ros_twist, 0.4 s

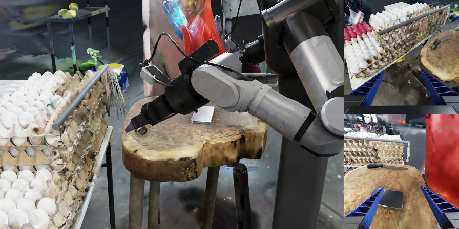R 347 -304 158, 88 30 -37, 36 -93 9, 103. L 344 322 186, 79 -21 -57, -26 -96 -1, 103. Camera -83 1138 586, 36 -85 -38, -92 -38 0

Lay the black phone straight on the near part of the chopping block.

right_twist: {linear: {x: 0.026, y: 0.152, z: -0.107}, angular: {x: -0.72, y: 0.44, z: 0.78}}
right_gripper: {position: 0.103}
left_twist: {linear: {x: 0.000, y: 0.000, z: 0.000}, angular: {x: 0.00, y: 0.00, z: 0.00}}
left_gripper: {position: 0.103}
